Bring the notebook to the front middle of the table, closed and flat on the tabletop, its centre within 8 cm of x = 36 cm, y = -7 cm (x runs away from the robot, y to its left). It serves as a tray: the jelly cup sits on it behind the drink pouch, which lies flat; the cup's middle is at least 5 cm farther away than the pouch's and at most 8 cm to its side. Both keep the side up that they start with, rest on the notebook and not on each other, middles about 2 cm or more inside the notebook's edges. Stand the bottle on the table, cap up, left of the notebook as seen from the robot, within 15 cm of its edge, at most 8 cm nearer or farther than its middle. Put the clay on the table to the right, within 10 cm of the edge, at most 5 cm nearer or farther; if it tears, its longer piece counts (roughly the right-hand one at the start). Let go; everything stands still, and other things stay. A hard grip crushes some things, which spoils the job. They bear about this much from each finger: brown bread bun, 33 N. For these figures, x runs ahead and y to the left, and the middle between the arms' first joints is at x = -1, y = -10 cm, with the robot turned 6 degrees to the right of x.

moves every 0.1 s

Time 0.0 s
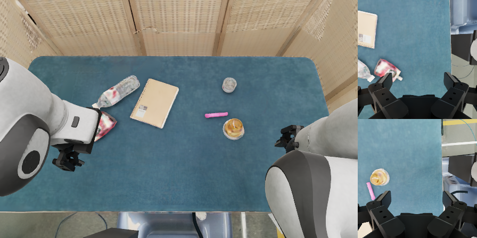C567 R563633275500600502489502401085e550552156 L437636287498600499488499401085e427550171

L505507509500494500500
L510515519500489500500
L514521527500486499500
L514521528500485499500
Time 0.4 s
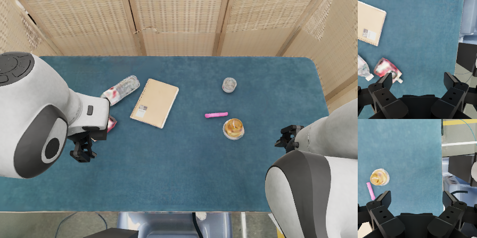C567 R563633275500600502489502401085e550552156 L441642293499600499502499400085e429547179

L513518526500485499500
L514519526500485500500
L514520527500485500500
L513520527500485500500
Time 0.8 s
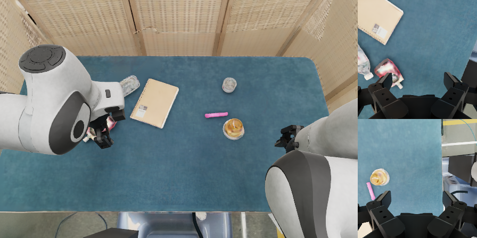C567 R563633275500600502489502401085e550552156 L446650304499600499525499403085e432544194

L514519527500485499500
L514519527501486499500
L514520527501485499500
L513520526500485500500
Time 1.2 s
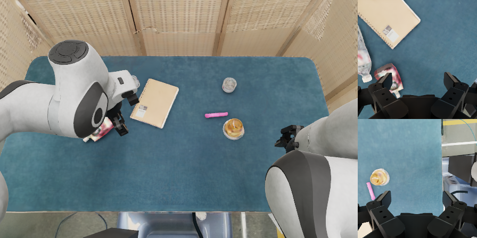C567 R563633275500600502489502401085e550552156 L453659315501600500548499412085e434544210

L513520527500485500500
L513520528501485500500
L513520527501485500500
L513520526500485500500
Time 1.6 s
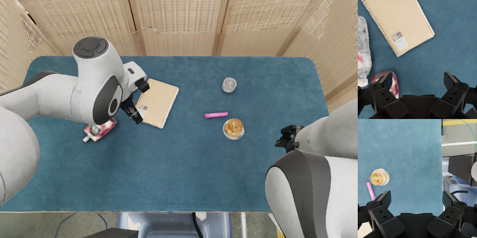C567 R563633275500600502489502401085e550552156 L458667326502600500567499426085e434546225

L514520527500486500500
L513520528501486500500
L514520527501485500500
L513520526501485500500
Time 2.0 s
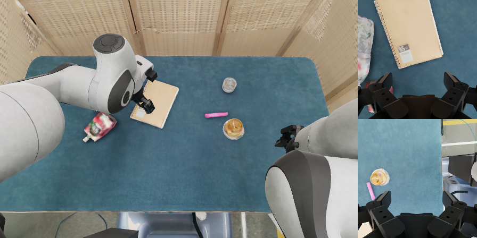C567 R563633275500600502489502401085e550552156 L464676337502600502582499442085e435551238

L508512516500492501500
L506510514500493501500
L506509514500491500500
L507513517500492500500
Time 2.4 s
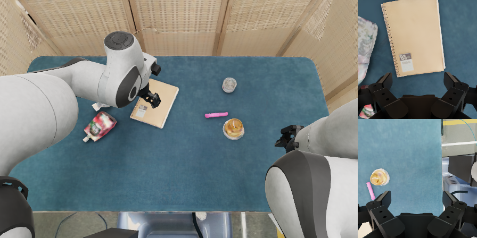C567 R563633275500600502489502401085e550552156 L467680343502600502588499453085e436554245

L505511511500495500500
L504505509501495500500
L504503508501495500500
L504506508500496501500
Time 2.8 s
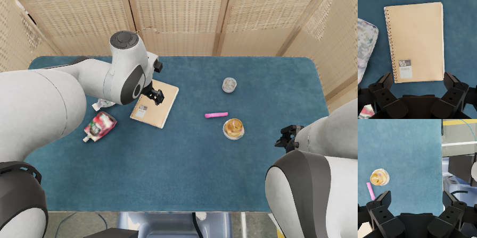C567 R563633275500600502489502401085e550552156 L469683346502600503591499460085e437557249

L503508507500497501500
L502505507500497500500
L502504506500497500500
L503505506500497500500
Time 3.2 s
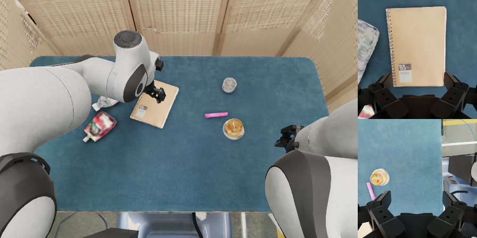C567 R563633275500600502489502401085e550552156 L470685349501600503593500464085e438559252

L503505505500497500500
L502502503
L500501502
hold
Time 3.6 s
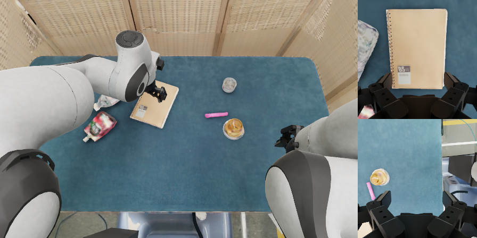C567 R563633275500600502489502401085e550552156 L471685350501600503594500465085e439560253

hold
R497508509500499500460 L503506511
R494516518500498500460 L507511522
R491523526499498500464 L511516531
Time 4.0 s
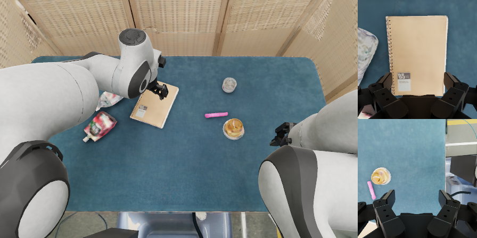C567 R561638279500600502491502400068e550550161 L472688355502600503594500465085e440564257

R491522527499499500473 L511517531
R491519526500498500482 L510514531
R491520525500498500490 L510514531
R491521525500498501500 L510515531
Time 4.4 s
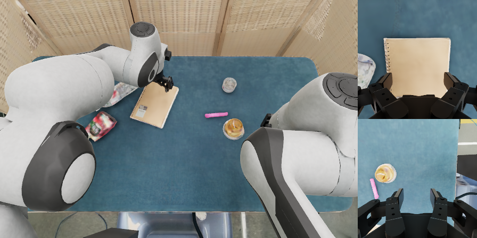C567 R558647289500600501494501400045e552545176 L477695368502600503594500465085e443575267

R492521527 L511515531
R491521526500498500500 L510515531
R491521526 L510514531
R491521526500498500500 L509513526
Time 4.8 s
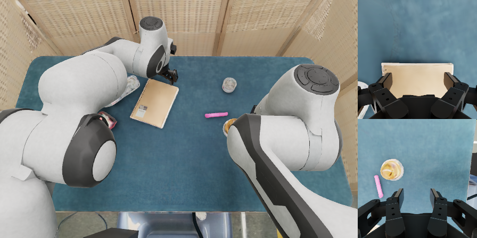C567 R554656300500600501496501400045e553543191 L481701380502600503594500466085e446587275

R493520526500498500500 L507511521
R492521526499497500500 L504511514
R491521526 L503513511
R492521526500498500500 L502517506
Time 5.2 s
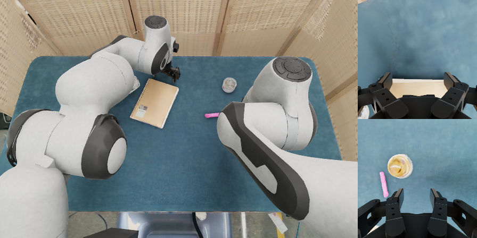C567 R550664310499600501500501400045e553545206 L483706385501600503594500466085e448596279

R493521526500498500500 L501518504
R492521525500498500500 L499512499
R491522527500498499500 L498506496
R492522526500498499500 L496501492499500501500
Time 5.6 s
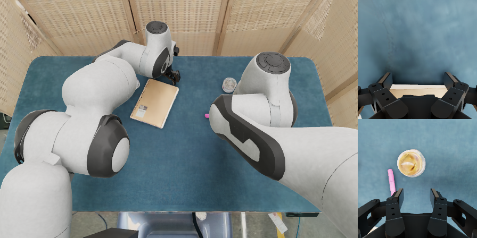C567 R547673321500600501503501400045e553548220 L483711384501600502594500466085e448599280

R492522526499498500500 L495500489498499501500
R492521526499498500500 L494500487498498501500
R493521527500498500500 L493500484498497501500
R491521526500498500500 L492500480498496500500
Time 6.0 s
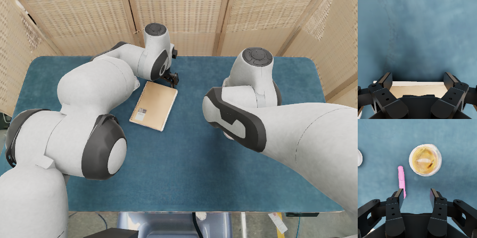C567 R544682331499600500506500400045e553554233 L481710380500600500595500468085e448594278

R492521525500498500500 L492501479499496500500
R492520525500498499500 L491502476499496500500
R500500500500500500500 L500500500500500500500
R500500500 L500500500500500500500
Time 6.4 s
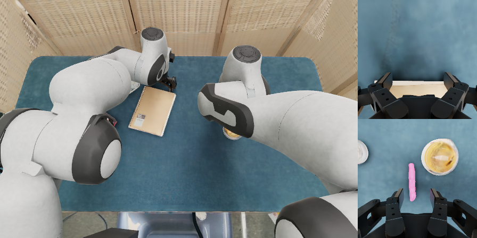C567 R542687337499600500508500400045e553560241 L479710376500600500596500471085e447589276

R501497498 L502500507
R497506506 L500501498
R499505501
R501498500
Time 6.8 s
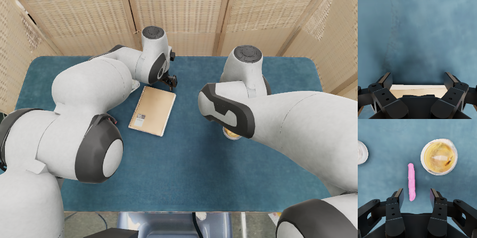C567 R541688337499600500507500400045e553559240 L480710376500600500596500471085e447591277

hold
R500502499
hold
hold
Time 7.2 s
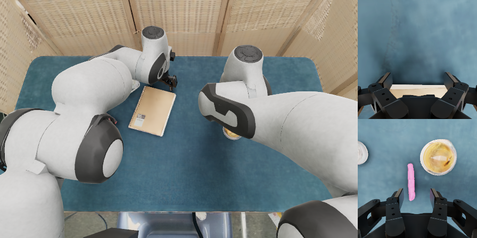C567 R541688337499600500507500400045e553559240 L480710376500600500596500471085e447591277

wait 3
L498500496
L497500492500499500500
L496500490
L497500491500498500500
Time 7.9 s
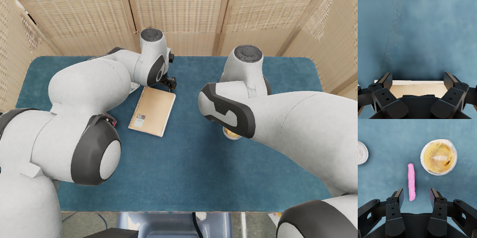C567 R541688337499600500507500400045e553559240 L479710374500600501596500472085e447588275

L497502490
L496502489499498500500
L495503486
L495503483499498500500
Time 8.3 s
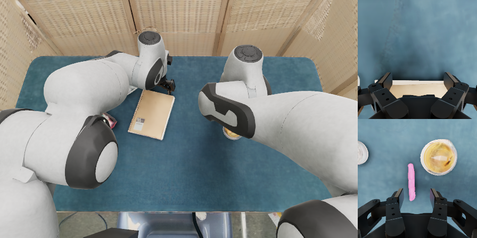C567 R541688337499600500507500400045e553559240 L477709370500600501597500475085e446585274

L495503482499497500500
L494503480499496500500
L494502481499496500500
L495502480499497500500
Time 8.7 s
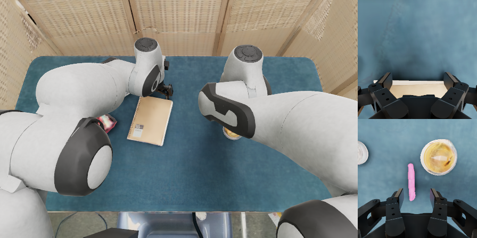C567 R541688337499600500507500400045e553559240 L475710363500600500598500479085e446580271

L496502482500497500500
L496501481500497500500
L496501481500497500500
L496502481499497500500
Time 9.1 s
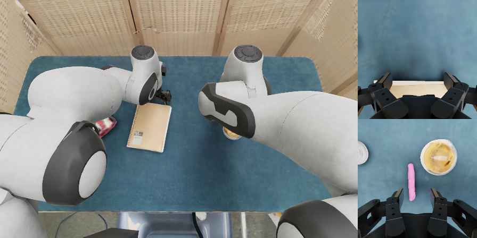C567 R541688337499600500507500400045e553559240 L473710357500600500599500483085e445576268

L497501483500497500500
L497501482499496501500
L497501480499496501500
L498500482500497500500
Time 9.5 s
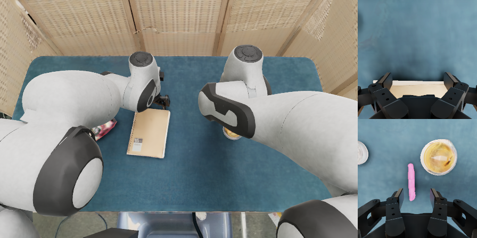C567 R541688337499600500507500400045e553559240 L472710350500600500599500489085e445572265

L498501482500497500500
L497502482500497500500
L498502481499497500500
L499502480499497500500
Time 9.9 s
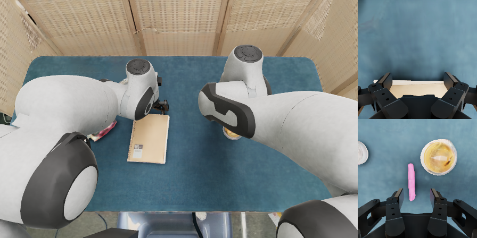C567 R541688337499600500507500400045e553559240 L471710343500600500600500493085e445568261

L499502479499496500500
L499502481500497500500
L499501481500497500500
L499502480499497500500
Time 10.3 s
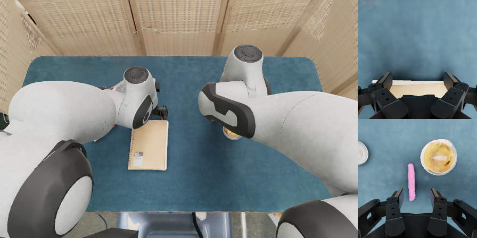C567 R541688337499600500507500400045e553559240 L470709337500600501600500498085e445565258

L500502479499497500500
L500503479499497500500
L500501481500497500500
L500501481499496500500
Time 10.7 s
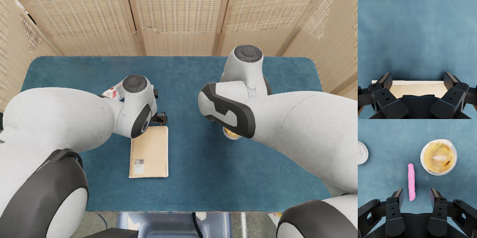C567 R541688337499600500507500400045e553559240 L470710330501600500600499502085e445563255

L501501488
L501501490
L501501490500499501500
L501501487500498501500
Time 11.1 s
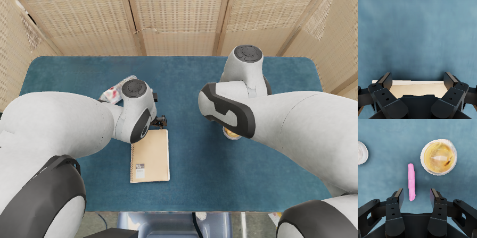C567 R541688337499600500507500400045e553559240 L470710325500600500600500505085e445561253

L501501490
L501502493
L500502492499499500500
L501502490
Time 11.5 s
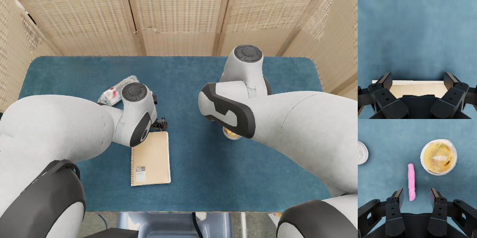C567 R541688337499600500507500400045e553559240 L469710323500600500600500507085e446560252

L501502488499498500500
L502501491
L502502494
L501502497
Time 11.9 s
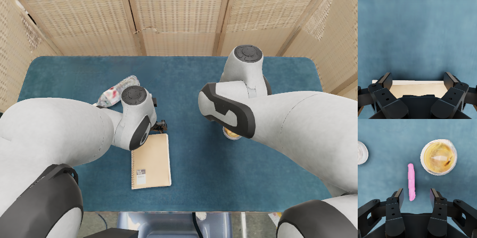C567 R541688337499600500507500400045e553559240 L469709321500600500600500508085e446560251

L501502498
L501502498
L501502498
L501502498
L501502498
L501502498
L501502498
L501502498
L501502498
L501502498
L501502498
R499511503500499500500 L501494502
R498522506500498500500 L500487507
R498532509 L499474509
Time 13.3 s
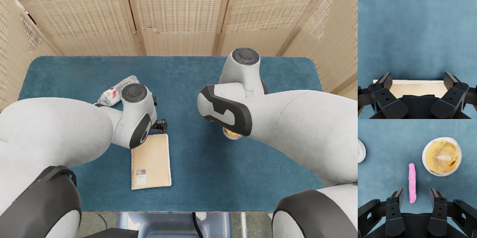C567 R541694338499600500509500400045e553562244 L470707322500600499600500508085e445558249

R499533510500498499500 L497465508
R499528507 L486469503500505500500
R499527505 L477476502500509500500
R500520502 L467489501500511500500
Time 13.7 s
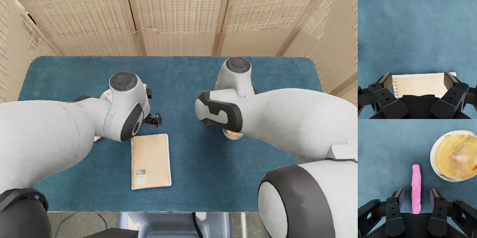C567 R540706340499600499510499401045e553569251 L463696323500600499600500500085e441554242

R501515502 L465494501501513500500
R501505502 L466496499501513500500
L466495500501513500500
R501500500501500499460 L466494500501513500500
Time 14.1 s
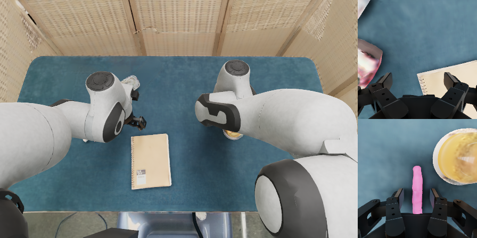C567 R540709341499600499510500401043e552571253 L449695322500600499598500480085e436552240

R500500500501500499460 L466495500501513500500
R500500499500500500460 L466496500501513500500
R500500500500500500468 L466496500501513500500
R501501500500500500477 L466495500500513500500
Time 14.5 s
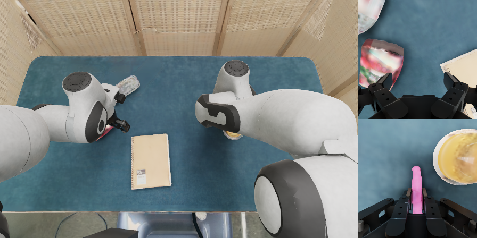C567 R540708341500600500510500401015e552570253 L435694321500600499592500462085e432551239

R500501500500500500485 L466495500500513500500
R500491500500500500485 L466495500501512499500
R500482500500500500485 L466495500501512499500
R500483499 L479496500501507500500
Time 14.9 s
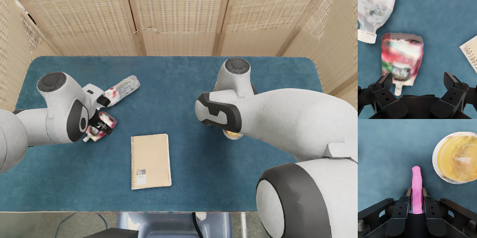C567 R541704341500600500510500401015e552569251 L421693320500600499585499447085e428550238

R499483498 L483496501500506500500
R499486499 L485497501500509500500
R500481500 L478496501501508500500
R500485499 L484497502501504500500
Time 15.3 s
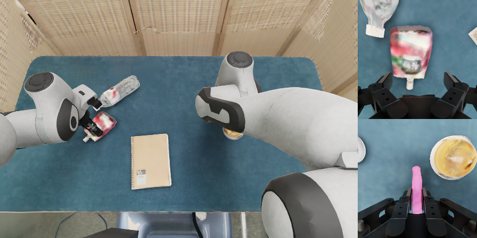C567 R541698341500600500510500401015e552566248 L415693320500600499579499439085e426550237

R499495499 L491497502501504500500
L491497502500504500500
L488497502500504500500
L489497502500503500500
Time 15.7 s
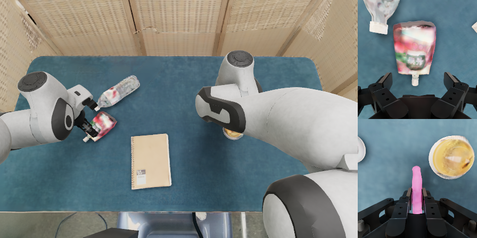C567 R540698341500600500510500401015e552565247 L411692320500600499576499435085e425550237

L492498502501503500500
L492498502501503500500
L491498502501503500500
L493498502
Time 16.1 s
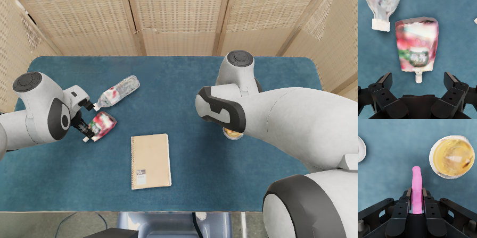C567 R540697341500600500510500401015e552565247 L408692319500600499573499432085e425550237

L496498502
L498498503
L498498503
L498498503
L498498502
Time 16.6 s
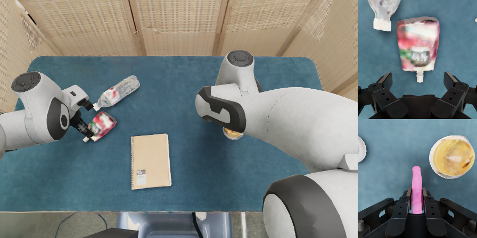C567 R540697341500600500510500401015e552565247 L408692320500600500573499432085e425550237

L499499501
hold
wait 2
R493500489500492500490
R485501479500485500490
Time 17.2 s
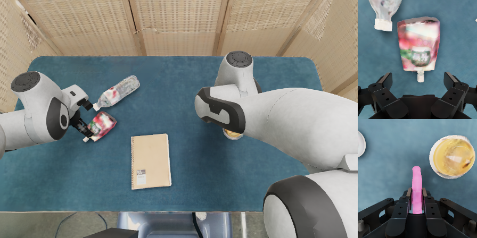C567 R539698340500600499515500401015e552565247 L408692320500600500573500432085e425550237

R480500471501483500490
R480499471501482500490
R482500471500481500490
R481500471500481499490
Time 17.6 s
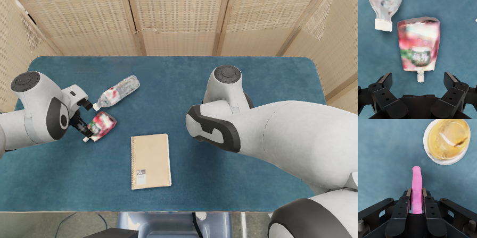C567 R529698327499600499545499411015e551560241 L408692320500600500573500432085e425550237

R481500471501481499490
R480499471501481500490
R481500471501481500490
R482500472501481500490
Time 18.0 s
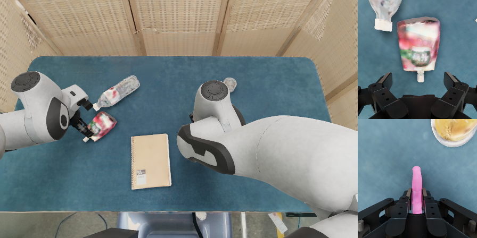C567 R521698315500600499569500428015e549556236 L408692320500600500573500432085e425550237

R481500471501481500490
R480500471500481500490
R481499471500481500490
R481500472500481500490
